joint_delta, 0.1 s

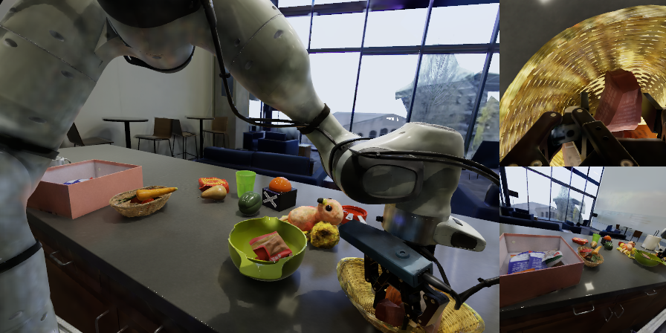R joints -36 31 -25 -108 19 134 -28, 323 -544 23, -1 0 -100, 69 72 0, 55. Camera -127 -444 382, 89 39 -23, 41 -91 4

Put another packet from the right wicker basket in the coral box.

R500500500500500500500493
